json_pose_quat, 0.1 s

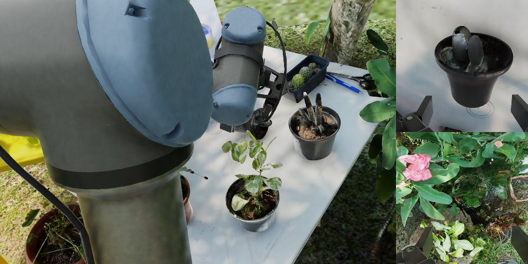R 374 -376 420, 46 -3 -89, -2 -100 3, 88. L 617 281 57, 21 25 -94, -97 17 -17, 87. Camera 0 0 713, 59 39 -71, 32 -92 -24
{"right": {"position": [0.374, -0.376, 0.420], "rotation": [0.017, 0.971, -0.005, 0.239], "gripper": 0.088}, "left": {"position": [0.617, 0.281, 0.057], "rotation": [0.165, -0.642, 0.748, 0.027], "gripper": 0.087}}

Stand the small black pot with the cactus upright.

{"left": {"position": [0.617, 0.278, 0.051], "gripper": 0.088}}
